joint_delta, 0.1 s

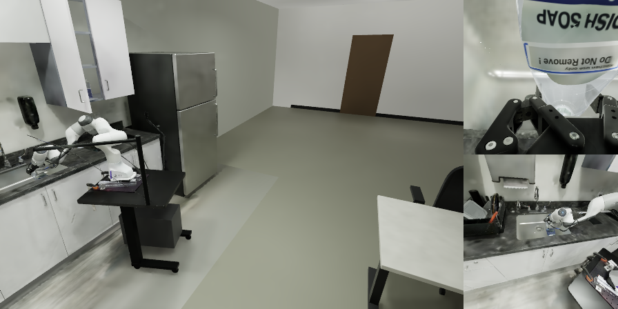R joints 135 -73 -123 -95 -126 134 93, 775 6 -57, 64 -22 -74, 33 95 0, 66. Camera -1179 1818 972, 10 -91 -39, -99 -11 0

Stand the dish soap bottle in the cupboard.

R499497503501502499498463
